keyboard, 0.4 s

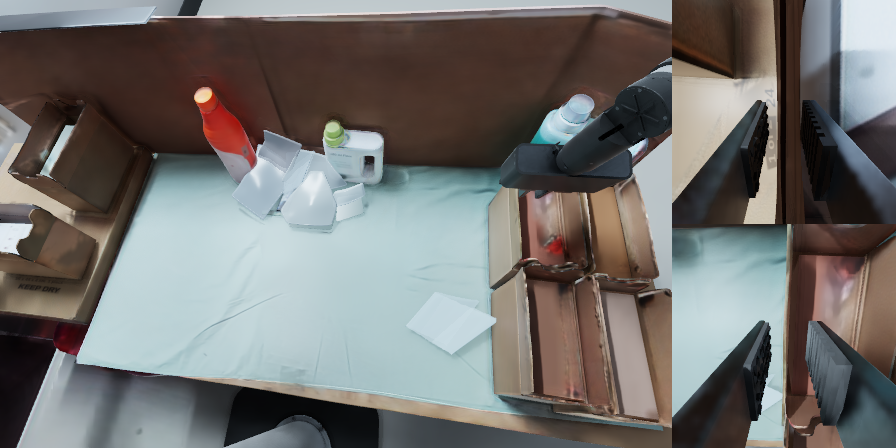R 285 572 320, 3 97 24, 99 0 -13, 21. L -847 641 367, 29 96 -2, -10 1 -99, 20. Camera 827, -9 90 43, 99 10 0

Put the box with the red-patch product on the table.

R> a3 f28 s9 i2 x7
